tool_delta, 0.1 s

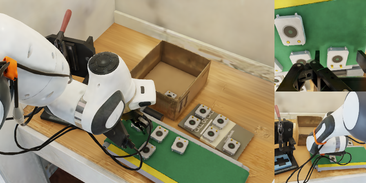R -3 827 617, 20 95 22, -75 0 67, 67. Camera 899, 0 74 67, 100 0 0

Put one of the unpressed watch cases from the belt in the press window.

R494501504500499500501
